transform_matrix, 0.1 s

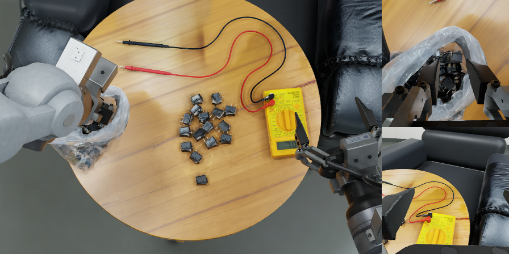R 418 -211 164, 95 15 -27, 15 -99 -1, 98. L 479 148 80, 24 -16 -96, -57 -82 0, 33. Camera 170 28 1112, 24 -2 -97, -10 -99 0
right matrix: 0.267 0.150 0.952 0.418 0.033 -0.989 0.147 -0.211 0.963 -0.008 -0.269 0.164; gripper: 0.098
left matrix: 0.787 -0.568 0.240 0.479 -0.545 -0.823 -0.162 0.148 0.290 -0.003 -0.957 0.080; gripper: 0.033

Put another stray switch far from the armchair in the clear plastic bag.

left matrix: 0.844 -0.471 0.257 0.460 -0.452 -0.882 -0.133 0.126 0.290 -0.004 -0.957 0.093
